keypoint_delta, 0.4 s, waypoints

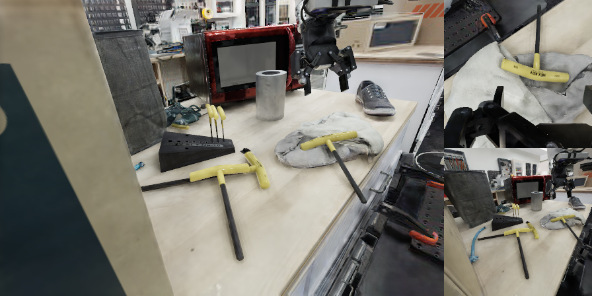R 237 152 509, 6 85 -53, -99 -2 -13, 87. Camera 294, -4 48 87, 100 8 0

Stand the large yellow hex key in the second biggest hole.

R500511498496488474485491496
